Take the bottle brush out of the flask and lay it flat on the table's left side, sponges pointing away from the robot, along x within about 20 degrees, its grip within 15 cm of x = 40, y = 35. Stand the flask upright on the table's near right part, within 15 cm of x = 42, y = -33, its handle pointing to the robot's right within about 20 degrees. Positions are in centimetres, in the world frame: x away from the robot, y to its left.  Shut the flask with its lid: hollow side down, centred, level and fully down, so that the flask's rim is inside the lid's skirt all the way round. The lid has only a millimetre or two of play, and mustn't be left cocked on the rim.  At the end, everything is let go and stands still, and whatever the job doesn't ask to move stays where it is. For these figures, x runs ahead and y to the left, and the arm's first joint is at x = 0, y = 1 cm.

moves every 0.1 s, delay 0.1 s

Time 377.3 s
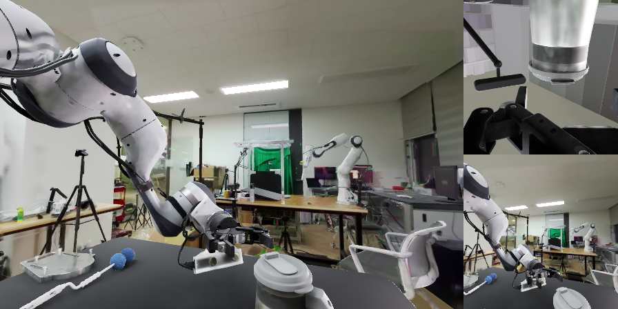C495 R513538343543497410590500543088e424458342

hold
hold
hold
hold
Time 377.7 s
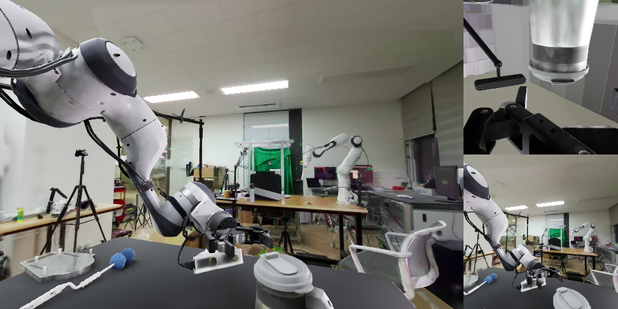C495 R513538343543497410590500543088e424458342

hold
hold
hold
hold
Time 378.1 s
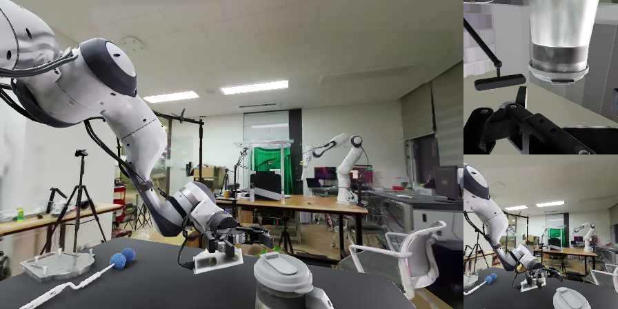C495 R513538343543497410590500543088e424458342

hold
hold
hold
hold
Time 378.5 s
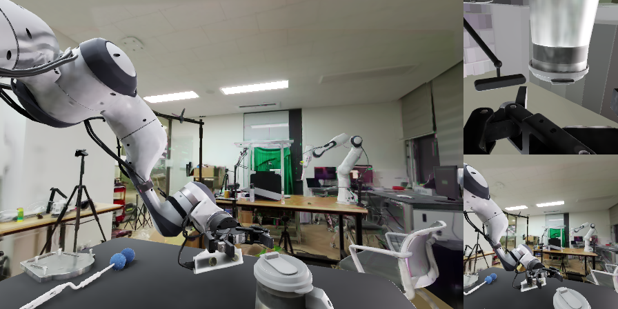C495 R513538343543497410590500543088e424458342

done
